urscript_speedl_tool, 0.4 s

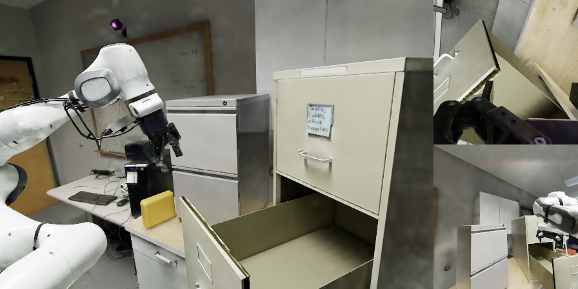R -139 216 675, 31 94 12, 31 -22 93, 83. Camera 738, -1 24 97, 100 5 0

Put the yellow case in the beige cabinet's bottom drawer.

speedl(in_tool([0.136, 0.340, 0.147, 0.20, -0.27, -0.72]), a=5)
rq_move(0)
